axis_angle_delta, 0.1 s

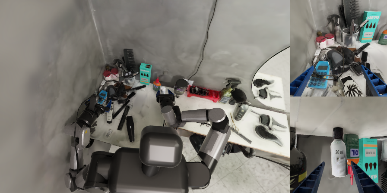R 562 -81 86, 91 7 -41, -10 99 -4, 58. L 441 318 117, 93 -25 -27, -25 -97 0, 101. Camera -107 27 1081, 52 2 -85, 7 -100 2

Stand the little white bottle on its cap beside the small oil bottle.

right position: -1.2 -0.1 0.8; rotation: 0.10 -0.99 -0.11 0.2; gripper: 5.8
